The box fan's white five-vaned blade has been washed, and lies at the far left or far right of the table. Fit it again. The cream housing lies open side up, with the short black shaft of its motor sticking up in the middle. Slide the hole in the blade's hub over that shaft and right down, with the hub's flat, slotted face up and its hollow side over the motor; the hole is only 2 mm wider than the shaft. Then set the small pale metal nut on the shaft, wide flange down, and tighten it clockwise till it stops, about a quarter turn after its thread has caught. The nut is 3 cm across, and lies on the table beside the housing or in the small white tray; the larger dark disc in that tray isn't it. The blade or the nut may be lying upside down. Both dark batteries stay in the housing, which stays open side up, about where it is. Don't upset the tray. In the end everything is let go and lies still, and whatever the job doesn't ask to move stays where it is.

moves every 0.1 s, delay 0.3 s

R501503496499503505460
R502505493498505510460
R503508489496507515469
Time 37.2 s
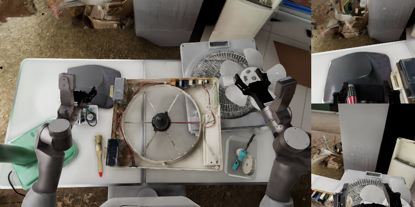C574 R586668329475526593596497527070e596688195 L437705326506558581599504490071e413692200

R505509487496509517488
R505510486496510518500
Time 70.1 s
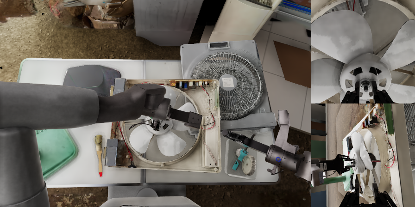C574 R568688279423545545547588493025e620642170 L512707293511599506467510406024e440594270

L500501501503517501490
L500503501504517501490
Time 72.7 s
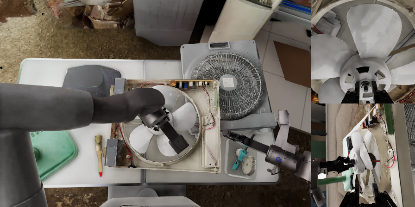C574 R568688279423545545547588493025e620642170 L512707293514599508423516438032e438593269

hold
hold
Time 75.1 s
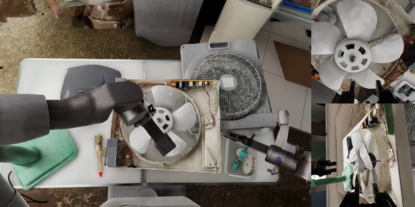C574 R568688279423545545547588493025e620642170 L499688290514599508423516438042e422583259

hold
hold
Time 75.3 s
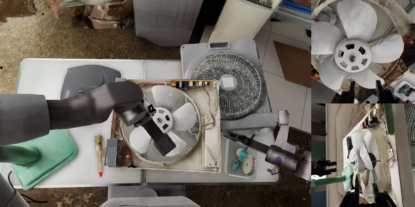C574 R568688279423545545547588493025e620642170 L499688290514599508423516438042e422583259

hold
hold
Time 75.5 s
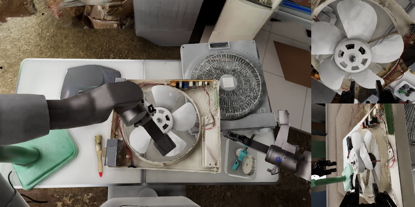C574 R568688279423545545547588493025e620642170 L499688290514599508423516438042e422583259

done
